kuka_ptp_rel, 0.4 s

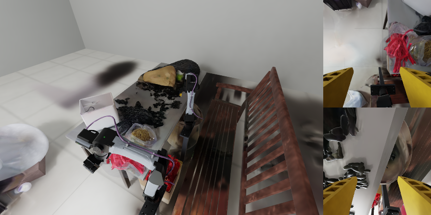R joints -66 115 92 -63 0 9, 161 -671 92, 3 -7 -100, -97 -25 -1, 80. L joints 12 78 97 -84 6 12, 274 351 309, 44 -2 -90, -3 -100 1, 93. Camera -168 540 950, 35 -68 -64, -89 -45 0

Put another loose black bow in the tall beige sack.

R: PTP_REL {A1 10.73, A2 12.39, A3 17.22, A4 -3.53, A5 0.19, A6 2.23}
R: GRIP(87.7)
